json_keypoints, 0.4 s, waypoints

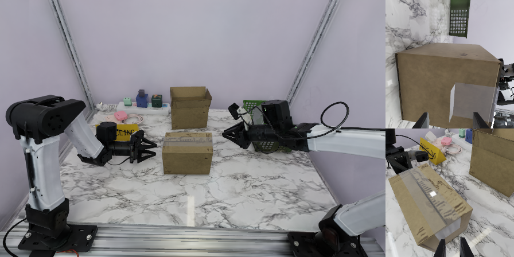R 298 -108 198, 45 76 -47, 84 -53 -7, 14. L 308 170 86, 16 -98 -15, 7 -14 99, 42. Camera -207 31 640, 77 -2 -64, 1 -100 5
{"right": {"points": [244.5, -199.2, 253.9, 283.6, -98.5, 199.0, 312.4, -116.7, 196.6]}, "left": {"points": [289.5, 286.9, 104.3, 310.6, 165.4, 117.0, 306.3, 174.1, 55.7]}}

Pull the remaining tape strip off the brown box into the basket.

{"right": {"points": [206.8, -85.2, 263.0, 267.7, -25.0, 178.2, 286.5, -30.6, 190.9]}, "left": {"points": [284.7, 283.0, 113.6, 309.3, 161.9, 122.1, 305.7, 172.6, 61.5]}}
